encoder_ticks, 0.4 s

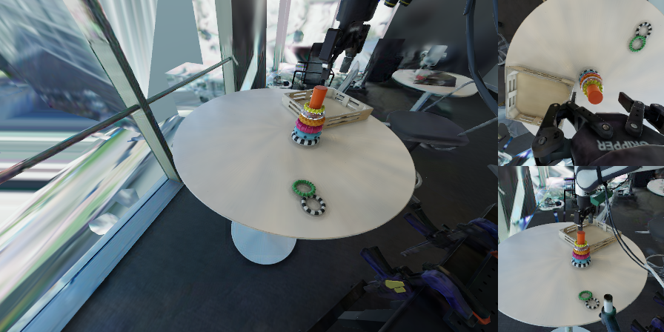R joints 3 21 -1 -94 -1 114 -4, 658 23 232, -2 -2 -100, -13 99 -2, 88. Camera 346 472 371, 60 -34 -72, -48 -88 1
2084,2290,2037,983,2041,3345,2006,88

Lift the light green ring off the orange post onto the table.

2086,2345,2044,1053,2055,3339,2019,88
